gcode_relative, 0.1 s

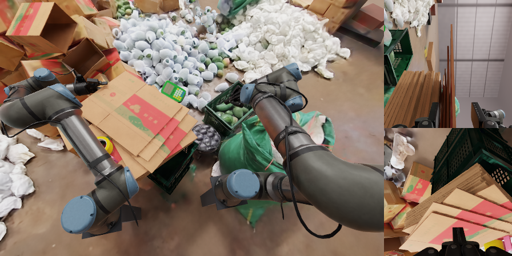R 393 -344 932, 16 63 -76, -97 25 0, 0. L 739 314 751, 10 -99 0, 1 0 100, 40. Camera -62 -18 1569, 45 -17 -87, -18 -98 9

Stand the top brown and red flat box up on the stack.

T1 G91 G1 X0.0 Y0.0 Z0.0 A0.0 B0.0 C0.0 S0.2
T2 G91 G1 X-0.1 Y-1.2 Z-0.3 A-0.1 B0.2 C-0.3 S39.8
